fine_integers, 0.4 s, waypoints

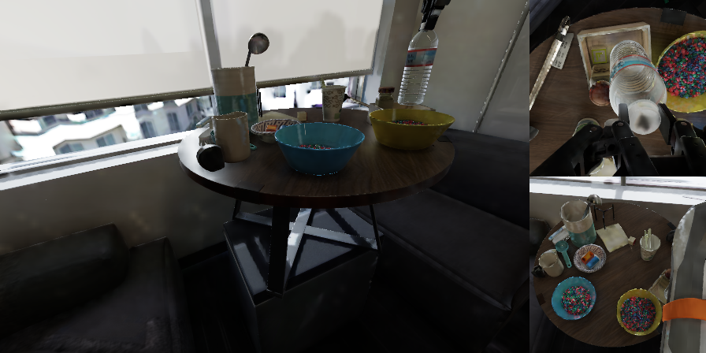R 497 -214 260, 8 9 -99, -64 77 2, 29. Camera 203 501 202, 73 -49 -47, -58 -82 -6
49716,-21448,26039,-10234,28546,936,2874

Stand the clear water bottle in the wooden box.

49089,-21491,26808,-10136,28352,768,22
